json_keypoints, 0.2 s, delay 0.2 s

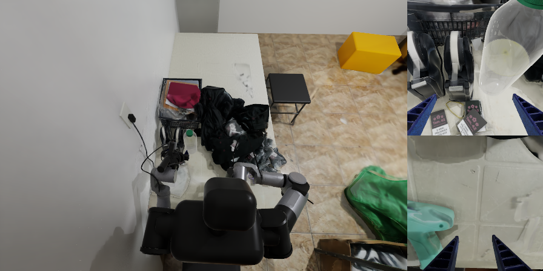R 217 -131 66, -1 0 -100, 8 -100 -1, 45. L 431 222 182, 77 -12 -62, -14 -99 2, 103. Camera 8 45 1252, 44 2 -90, 3 -100 0
{"right": {"points": [218.5, -131.6, 186.5, 214.8, -98.6, 66.6, 220.1, -163.3, 66.3]}, "left": {"points": [338.2, 236.7, 256.2, 422.7, 161.0, 183.2, 439.5, 283.2, 180.3]}}

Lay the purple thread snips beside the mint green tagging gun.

{"right": {"points": [259.3, -241.5, 191.8, 256.1, -209.7, 71.9, 262.1, -273.2, 71.8]}}
